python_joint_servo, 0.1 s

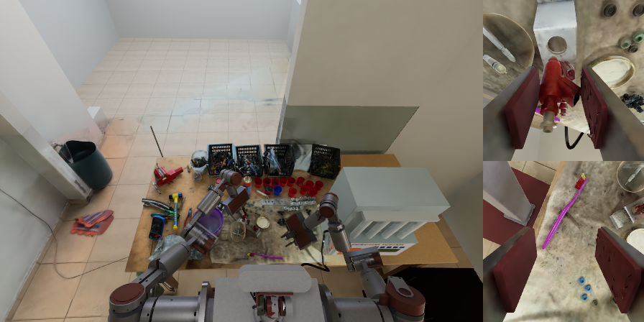R joints 139 -76 -112 -101 69 123 -57, 347 -153 200, -10 45 -89, 92 39 10, 40. L joints -137 -110 119 -50 -36 102 -88, 533 59 103, -29 -33 -90, 75 -67 0, 28. Camera -76 77 1323, 64 0 -77, 1 -100 1
right.servo_j([2.421, -1.335, -1.951, -1.764, 1.211, 2.139, -1.000])
right.gripper.move(0.040)
left.servo_j([-2.390, -1.914, 2.078, -0.877, -0.620, 1.774, -1.539])
left.gripper.move(0.028)

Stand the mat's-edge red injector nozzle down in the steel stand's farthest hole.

right.servo_j([2.417, -1.334, -1.954, -1.762, 1.212, 2.137, -1.005])
right.gripper.move(0.039)
left.servo_j([-2.389, -1.909, 2.079, -0.882, -0.621, 1.774, -1.536])
left.gripper.move(0.000)
